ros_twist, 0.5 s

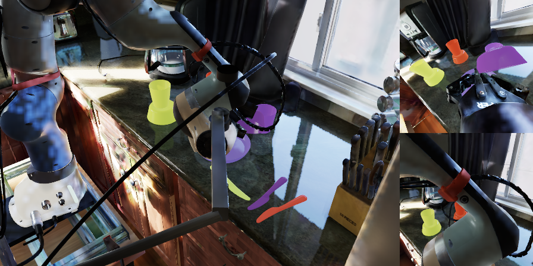R 482 -212 113, 69 58 -43, 49 -81 -32, 5. Camera -147 -859 746, 50 62 -60, 78 -62 0

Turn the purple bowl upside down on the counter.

twist: {linear: {x: 0.081, y: -0.086, z: -0.010}, angular: {x: 0.12, y: -0.05, z: -0.18}}
gripper: {position: 0.000}
